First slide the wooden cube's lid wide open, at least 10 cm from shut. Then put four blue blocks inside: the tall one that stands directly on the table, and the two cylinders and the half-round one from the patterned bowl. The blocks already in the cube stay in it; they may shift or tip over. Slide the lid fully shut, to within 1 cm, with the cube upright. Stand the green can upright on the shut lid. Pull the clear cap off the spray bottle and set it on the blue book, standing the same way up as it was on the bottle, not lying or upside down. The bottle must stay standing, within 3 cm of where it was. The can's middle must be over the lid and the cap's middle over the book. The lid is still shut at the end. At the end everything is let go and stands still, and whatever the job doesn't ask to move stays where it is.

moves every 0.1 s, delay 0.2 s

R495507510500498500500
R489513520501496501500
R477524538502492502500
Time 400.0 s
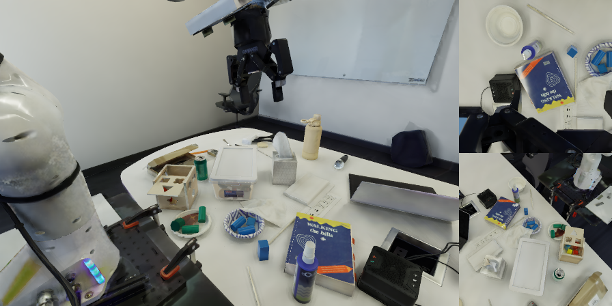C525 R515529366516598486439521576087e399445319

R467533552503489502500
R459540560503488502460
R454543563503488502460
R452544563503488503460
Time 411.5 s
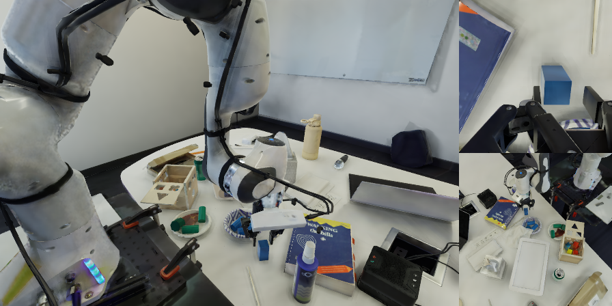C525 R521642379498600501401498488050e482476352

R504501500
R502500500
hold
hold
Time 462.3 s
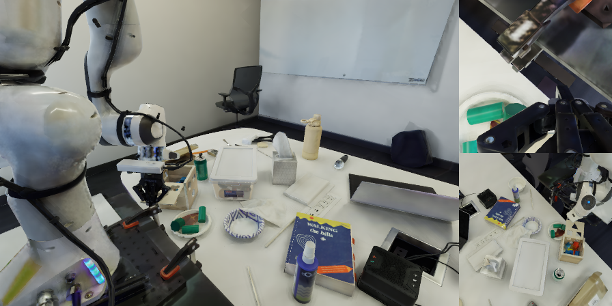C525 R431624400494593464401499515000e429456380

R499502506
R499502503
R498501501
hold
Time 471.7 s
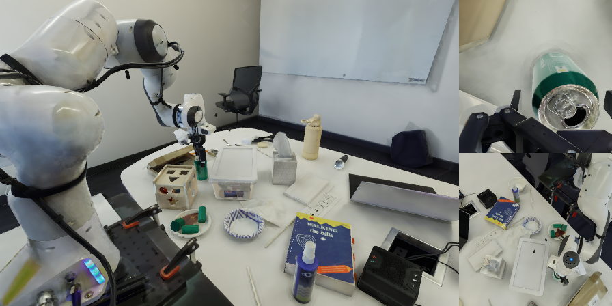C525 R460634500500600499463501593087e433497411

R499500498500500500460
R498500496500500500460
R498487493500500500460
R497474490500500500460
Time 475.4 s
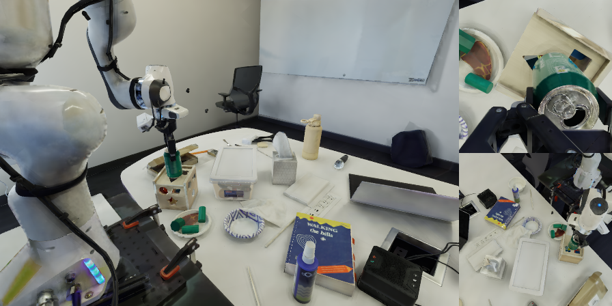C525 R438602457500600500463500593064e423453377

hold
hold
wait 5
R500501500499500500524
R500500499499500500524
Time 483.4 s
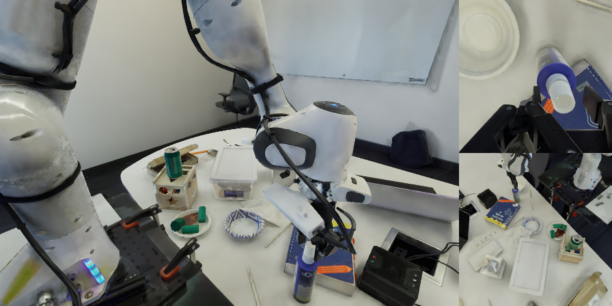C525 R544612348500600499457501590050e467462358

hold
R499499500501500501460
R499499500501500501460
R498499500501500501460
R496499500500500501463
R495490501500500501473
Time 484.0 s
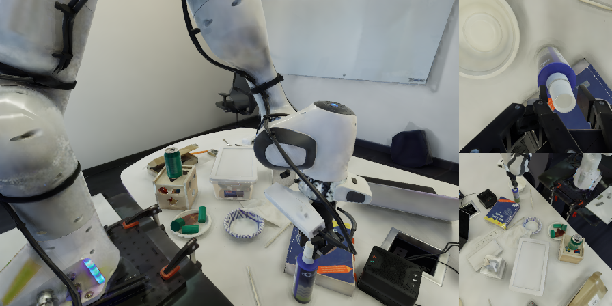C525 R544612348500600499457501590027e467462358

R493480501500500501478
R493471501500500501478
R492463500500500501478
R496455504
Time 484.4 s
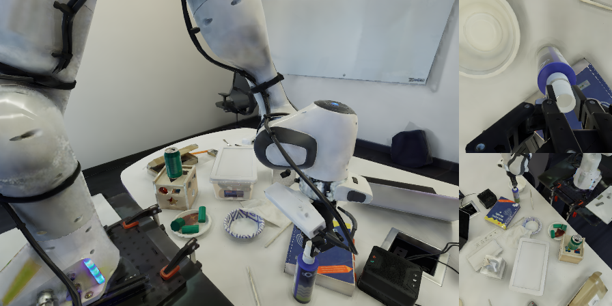C525 R545610348501600500456501590022e465460357

R500451508
R515470527
R531490543
R538520553
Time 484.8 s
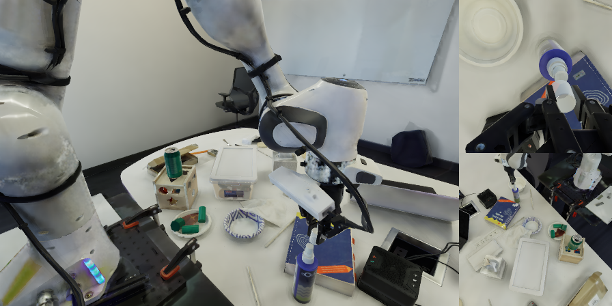C525 R548599350501600501456500590022e462458356

R541546557497501502490
R538567555497501502490
R536579551497502502490
R533580545497502501490
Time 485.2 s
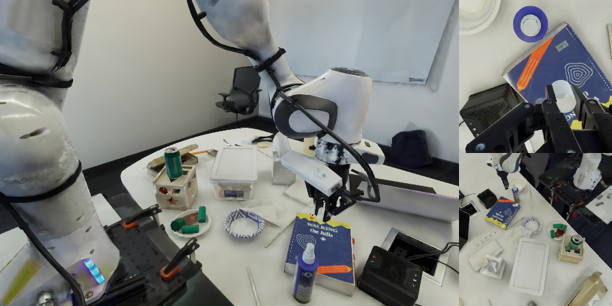C525 R558604368501600502455498589022e467464362

R532576541497503500490
R526564532498503500490
R521554524
R516543513
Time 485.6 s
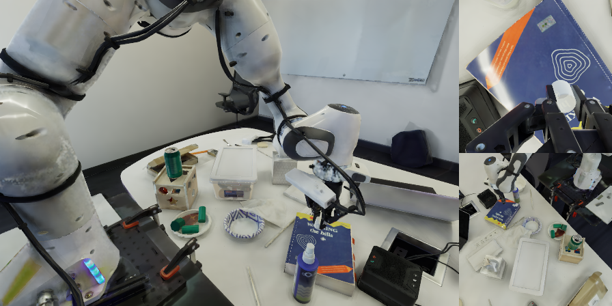C525 R564626381499600501455499589022e477480371

R512535506
R508527501
R505522500
R504514500
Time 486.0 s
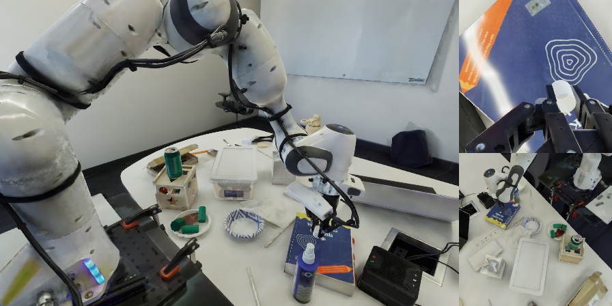C525 R566637384498600500455499589022e482491374

R503508501
R503504501
R503502501
R503501501
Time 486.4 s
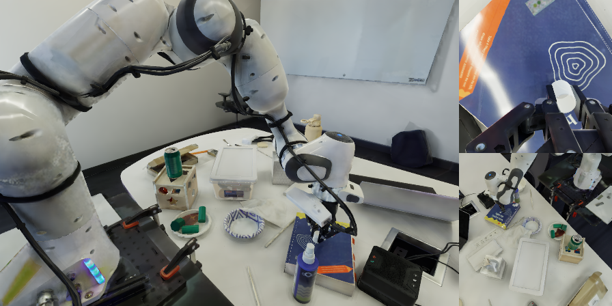C525 R566640384498600500456499590022e484494374

R503501501
R502502501
R502502500
R501502500
hold
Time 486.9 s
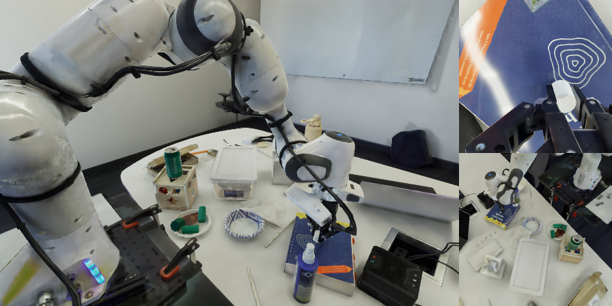C525 R567640384499600500457499590022e484494374

hold
hold
hold
R499499499499499500533
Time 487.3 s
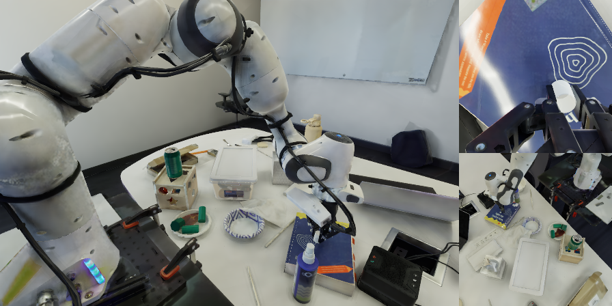C525 R567641384500600500457500590022e484495374

R499499499499499500533
R498499499499499500533
R497499498500499500524
R494489498500500500515
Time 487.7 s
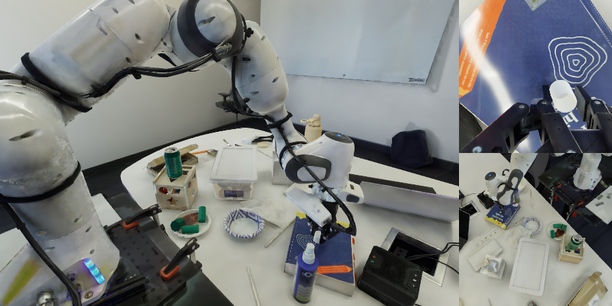C525 R567641384500600500457500590040e484495374

R492478497500500500506
R491462497500500500532
R489446496500500500532
R488436496499500501530
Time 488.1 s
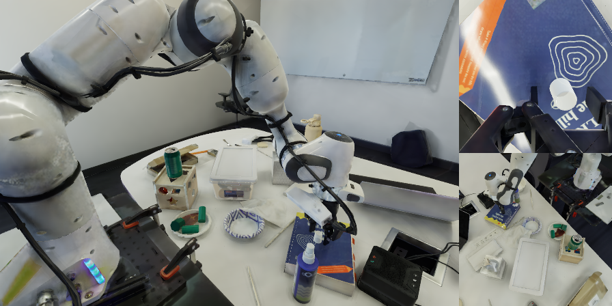C525 R568639385501600500456500590057e483492373

R486433496499500502520
R486442497500500503512
R487454497500500503500
R486471496500500503500
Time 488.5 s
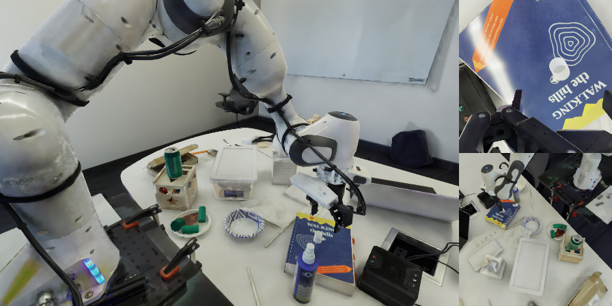C525 R570623385503600500456501590087e479484372

R485484495499500503500
R484492495499500503500
R484495495499500503500
R485494495499501503500
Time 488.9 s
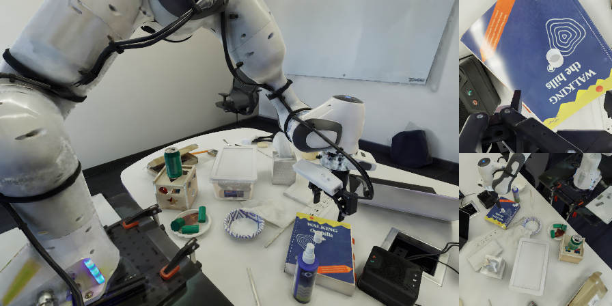C525 R571617385502600501456500590087e477480371

R486493495
R488493497
R491493498
R495495499
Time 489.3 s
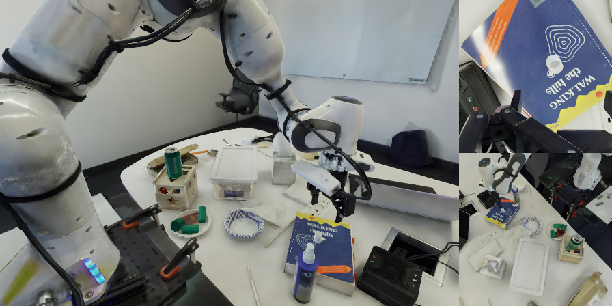C525 R568617384501600500457500590087e476479371

R498497499
hold
R501502500
R502502500
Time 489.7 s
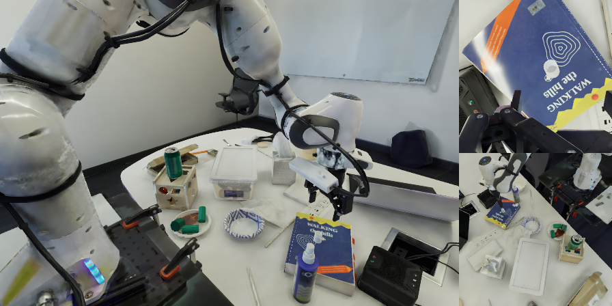C525 R566615384500600500457500590087e475477371

R502502501
R502502501
R502502501
R502502501
R502502501
R502502501
R502502501
R502502501
R502502501
R502502501
R502502501
R502502501
R503501501
R503501501
R503500501
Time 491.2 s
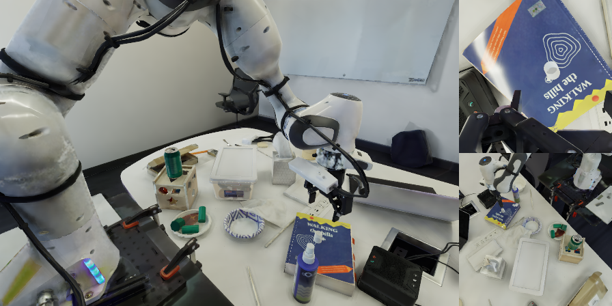C525 R566616384499600500457500590087e475477371

hold
hold
hold
hold
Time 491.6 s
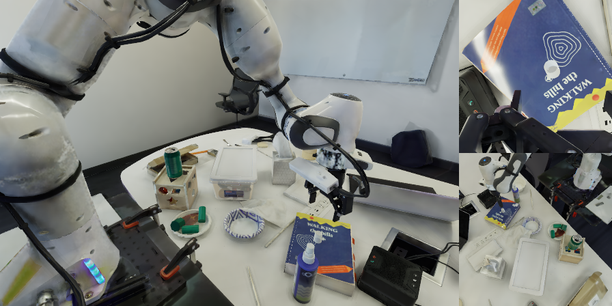C525 R567616384500600500457500590087e475477371

done
